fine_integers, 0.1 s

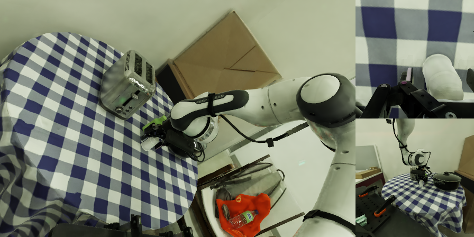R 572 -86 25, 1 0 -100, 6 100 0, 75. Camera 3 500 601, 64 -63 -44, -16 -67 73
57208,-8628,2477,1019,31347,30,7502

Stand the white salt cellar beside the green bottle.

56732,-8602,2929,1019,31464,24,7511
